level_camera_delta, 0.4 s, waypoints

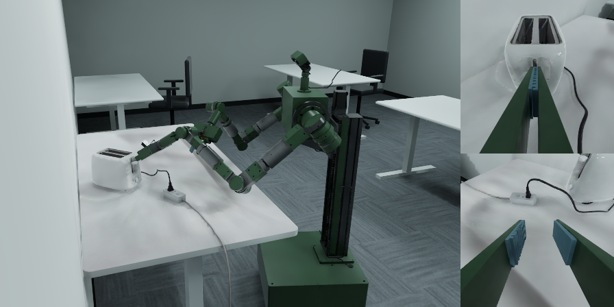R -174 680 1901, -44 62 -65, -83 0 57, 37. L -425 663 1755, -76 54 36, 44 1 90, 0. Base. Head 0 38. Camera 826, 0 34 94, 100 0 0

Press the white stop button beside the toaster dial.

R500500500500500500499 L517550477495500488500 B500500500
